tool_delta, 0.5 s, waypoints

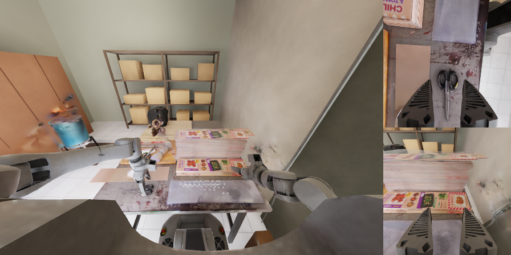R 314 552 487, 0 64 77, 100 0 0, 99. L -289 670 441, 4 100 0, 11 0 -99, 98. Base. Camera 718, 0 47 88, 100 -1 0

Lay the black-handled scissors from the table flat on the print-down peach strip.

R500500500500500500501 L498499516500499500501 B500500500
